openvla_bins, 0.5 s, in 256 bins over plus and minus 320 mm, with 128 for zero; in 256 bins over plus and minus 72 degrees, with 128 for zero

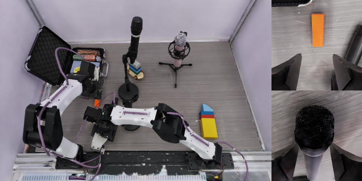R -150 181 986, -21 49 85, -95 -30 -6, 57. L -216 35 998, 4 14 99, 100 7 -5, 59. Camera 964, -3 -49 -87

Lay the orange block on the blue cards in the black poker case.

128 128 128 128 128 128 179 128 128 128 128 128 128 172
